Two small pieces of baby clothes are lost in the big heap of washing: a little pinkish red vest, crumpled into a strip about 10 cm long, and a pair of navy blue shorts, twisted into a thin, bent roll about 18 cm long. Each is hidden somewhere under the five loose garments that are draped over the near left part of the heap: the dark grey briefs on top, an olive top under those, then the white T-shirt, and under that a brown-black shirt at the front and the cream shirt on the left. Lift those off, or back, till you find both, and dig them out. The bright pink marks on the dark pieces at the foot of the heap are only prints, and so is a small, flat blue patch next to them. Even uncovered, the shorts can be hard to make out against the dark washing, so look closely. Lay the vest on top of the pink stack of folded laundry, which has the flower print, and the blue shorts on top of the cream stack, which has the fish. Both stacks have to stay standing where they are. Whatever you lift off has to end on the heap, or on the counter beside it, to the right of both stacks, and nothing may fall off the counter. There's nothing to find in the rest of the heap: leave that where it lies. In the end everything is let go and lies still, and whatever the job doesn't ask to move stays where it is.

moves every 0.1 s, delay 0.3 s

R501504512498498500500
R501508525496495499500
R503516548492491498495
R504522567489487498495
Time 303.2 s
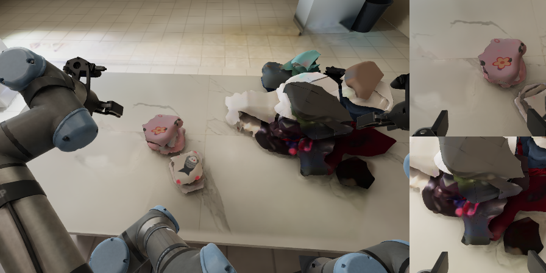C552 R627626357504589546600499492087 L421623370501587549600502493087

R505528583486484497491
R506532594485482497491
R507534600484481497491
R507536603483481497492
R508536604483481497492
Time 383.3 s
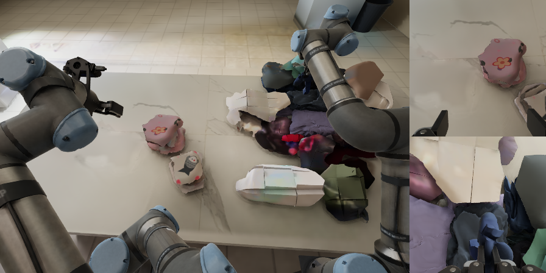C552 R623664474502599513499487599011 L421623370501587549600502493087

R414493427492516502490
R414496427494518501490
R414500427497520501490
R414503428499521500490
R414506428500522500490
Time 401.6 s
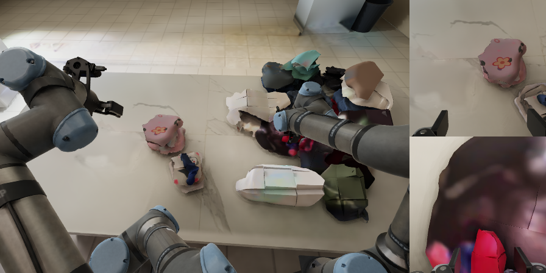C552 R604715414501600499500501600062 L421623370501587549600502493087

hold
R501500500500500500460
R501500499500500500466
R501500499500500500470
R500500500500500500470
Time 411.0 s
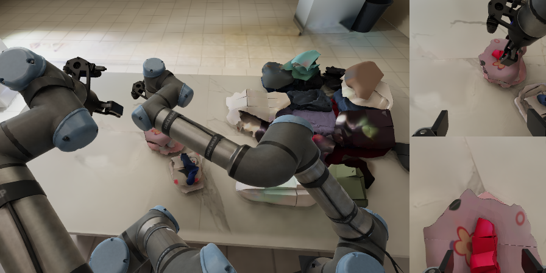C552 R445680420484597516541492591078 L421623370501587549600502493087

R607467479492512493500
R608469479492512493500
R609470479492512493500
R602472480492511494504
R595474482493510494500
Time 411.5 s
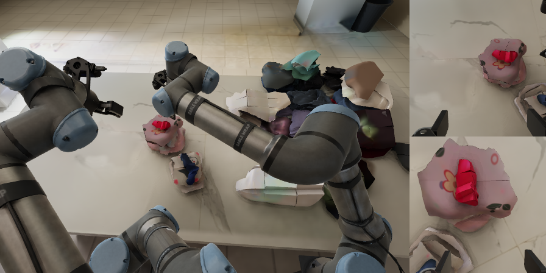C552 R473667414492599510550495587082 L421623370501587549600502493087

R578479485494508495505
R562483487495507496505
R542488491496505498500
R526492494498503499500
R514495496
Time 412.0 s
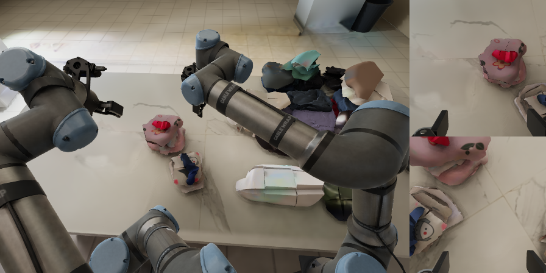C552 R502659408499600503559498581086 L421623370501587549600502493087

R507498497
R503499498
R502499498
hold
hold
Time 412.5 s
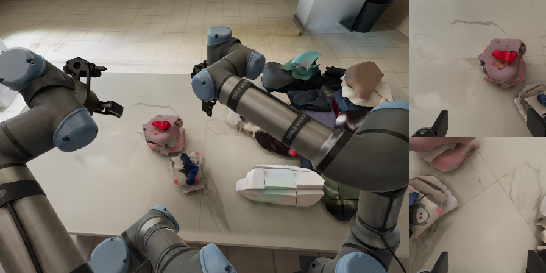C552 R510657407500600501561499579087 L421623370501587549600502493087

hold
hold
hold
hold
hold
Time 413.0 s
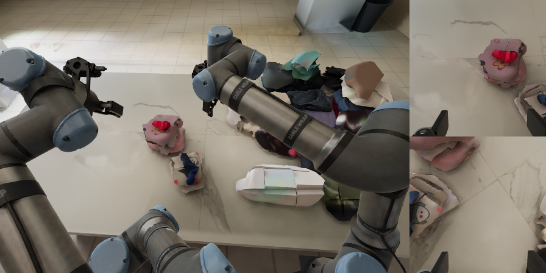C552 R511657406500600501562499579087 L421623370501587549600502493087

hold
hold
hold
hold
hold
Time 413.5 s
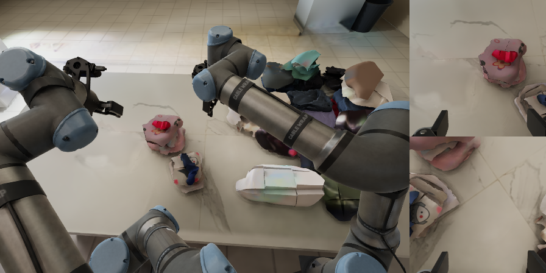C552 R511657406500600501562499579087 L421623370501587549600502493087

hold
hold
hold
hold
hold
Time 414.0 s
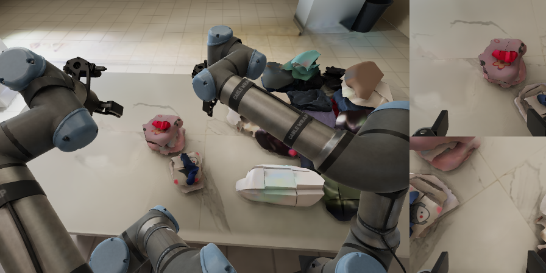C552 R511657406500600501562499579087 L421623370501587549600502493087

done
